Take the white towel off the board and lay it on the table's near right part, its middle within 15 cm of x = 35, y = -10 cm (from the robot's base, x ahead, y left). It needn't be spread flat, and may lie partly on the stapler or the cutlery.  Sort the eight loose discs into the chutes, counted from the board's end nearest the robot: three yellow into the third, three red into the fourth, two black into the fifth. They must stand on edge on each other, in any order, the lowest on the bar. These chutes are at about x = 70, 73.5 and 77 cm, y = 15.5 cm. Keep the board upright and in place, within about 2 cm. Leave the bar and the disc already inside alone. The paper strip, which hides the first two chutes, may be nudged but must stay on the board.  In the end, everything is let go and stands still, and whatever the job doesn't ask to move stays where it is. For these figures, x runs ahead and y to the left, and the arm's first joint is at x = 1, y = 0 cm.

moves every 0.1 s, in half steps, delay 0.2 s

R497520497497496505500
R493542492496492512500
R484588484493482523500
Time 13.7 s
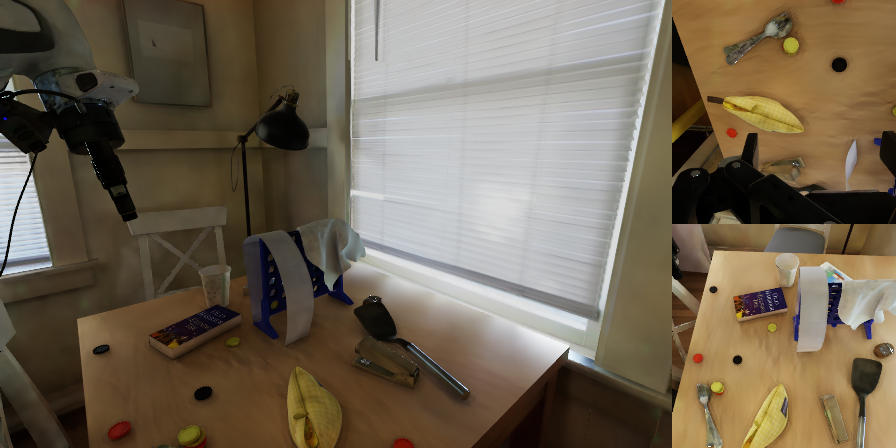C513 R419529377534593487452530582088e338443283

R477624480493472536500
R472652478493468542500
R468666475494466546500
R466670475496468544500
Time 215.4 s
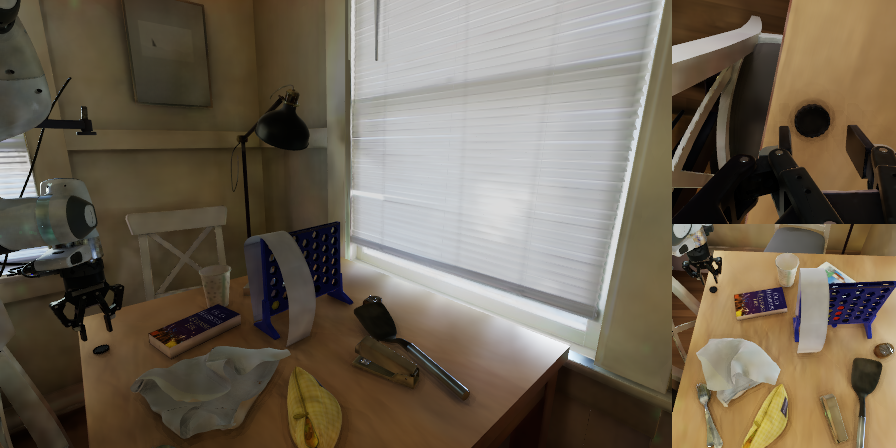C513 R360605423508599493563500578045e373448359

R501496496
R501496496
R501496496
R501496496
R501496496
R501496496
R499506498
R499518498
R499534498
R500548500e475528532
R499552503e469532534
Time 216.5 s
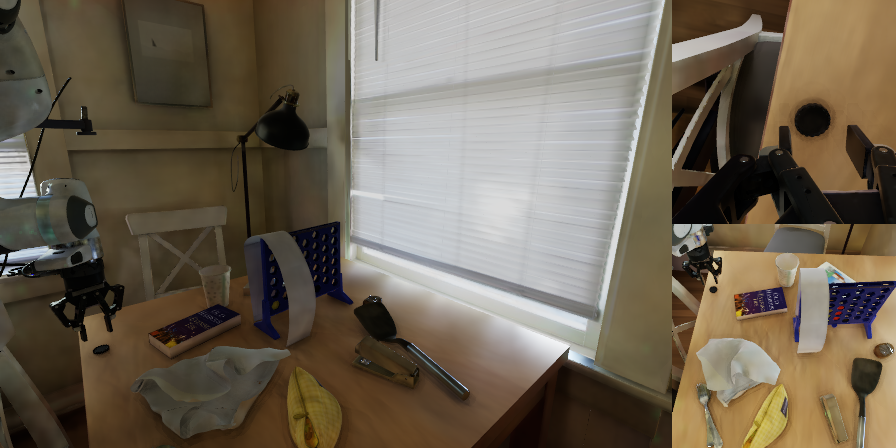C513 R360606422508599493563501578045e372449360

R494550508
R492542513
R496532518
R498524520
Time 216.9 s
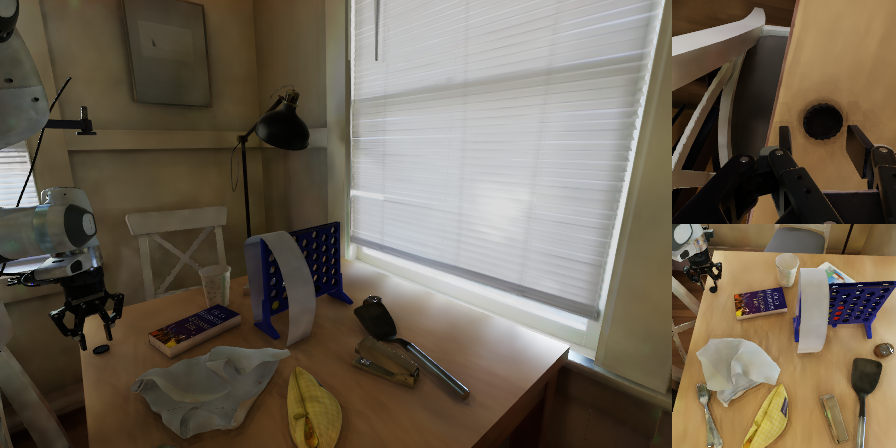C513 R360611420509599491563501578045e370451362

R499520522e484516516
R496518520e484514514
R494516519
R493516517
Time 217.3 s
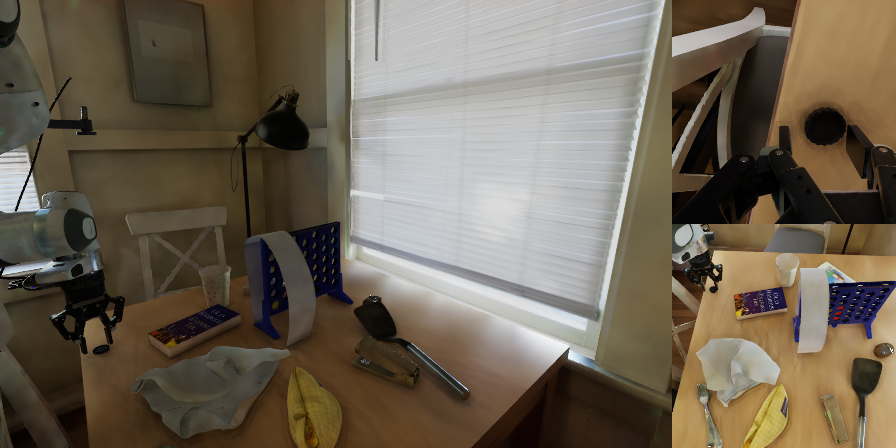C513 R361612420509599491563502577045e369452363

R496516514
R501512510
R502508506
hold
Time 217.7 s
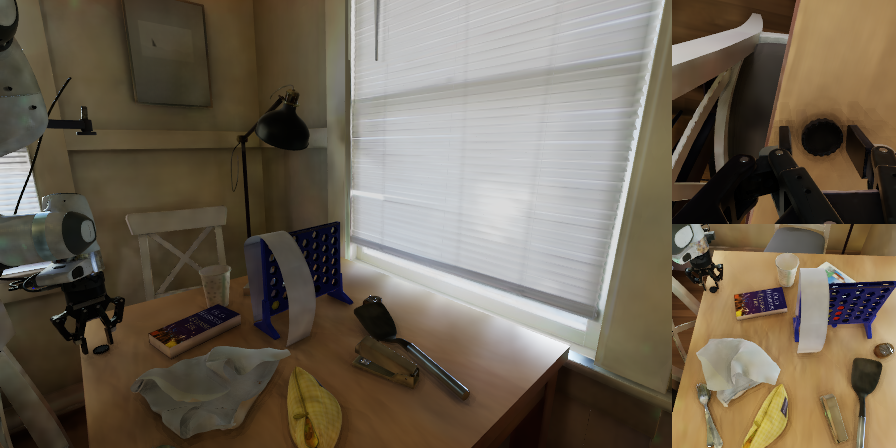C513 R360613422508599493563500578045e367453364

hold
R497496499
R499496498
R499496498
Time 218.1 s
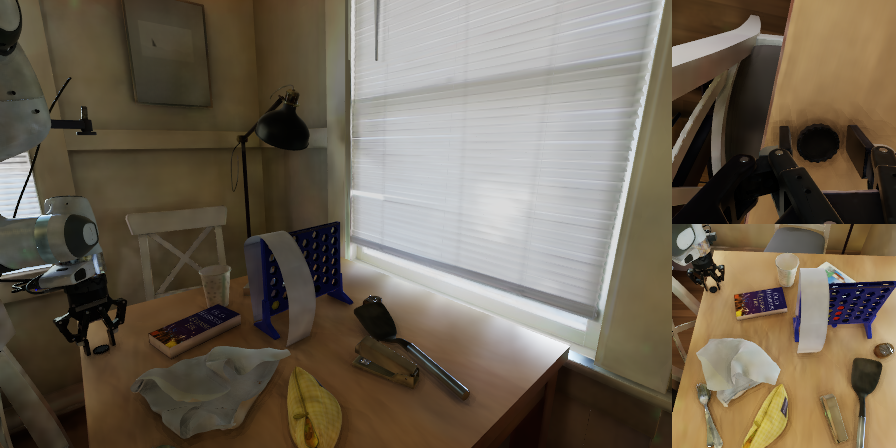C513 R360614423508599493563500578045e367454365

R501496497
R501496497
R501496497
R501496497
R501496497
R501496497500500500460
R501496497500500500460
R501496497500500500460
R501496496500500500469
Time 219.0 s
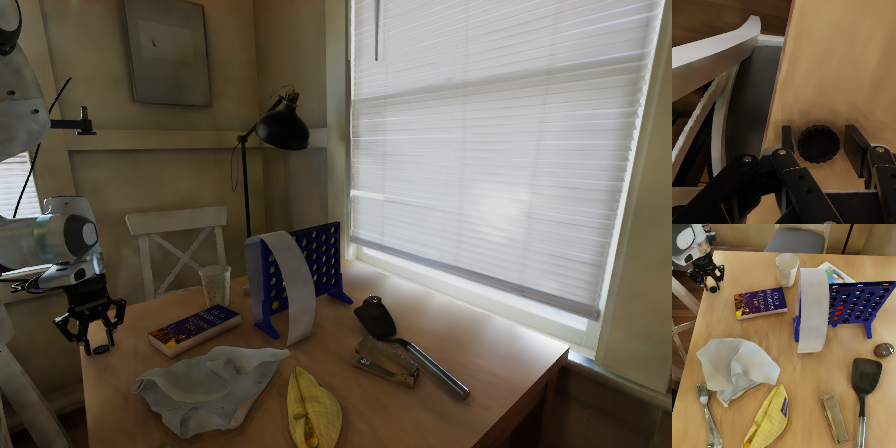C513 R360614423508599493563500578031e367454365

R501498496500500500470
R501498496500500500470
R501498496
R501498496
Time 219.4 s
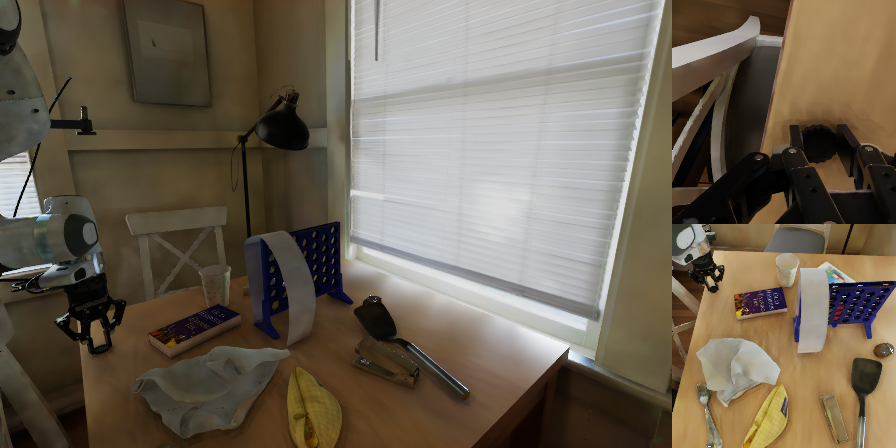C513 R360614423508599494563500578030e367454364

hold
hold
R500476500
R500454500
R508408499
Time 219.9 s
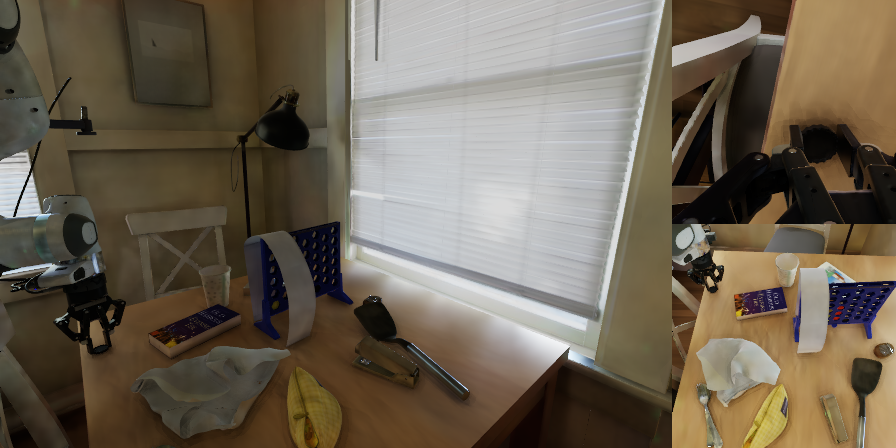C513 R360613423508599494563500578030e367452363

R519372494501500502490
R564372483505502509490
R604388471511502515490
R644416458517502520490
